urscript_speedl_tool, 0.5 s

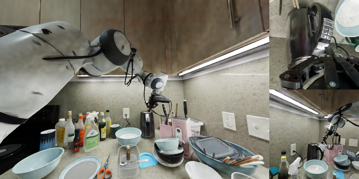R 125 133 766, -28 87 41, -92 -12 -37, 1. Camera 403, 0 -8 100, 100 3 0

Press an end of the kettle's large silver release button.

speedl(in_tool([-0.001, -0.001, 0.000, 0.00, 0.00, 0.00]), a=5)
rq_move(251)
